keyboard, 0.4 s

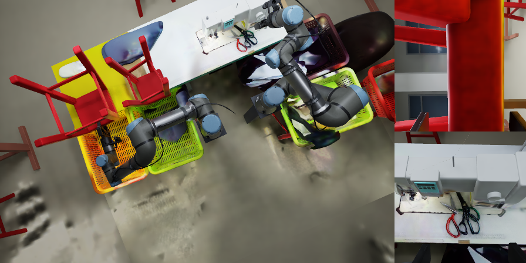R 289 1254 689, -19 88 43, 91 -1 42, 87. L -756 1641 204, -31 0 95, 0 100 0, 88. Camera 2401, -5 100 8, 100 5 0

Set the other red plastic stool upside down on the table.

L> d23 r17 s74 x1
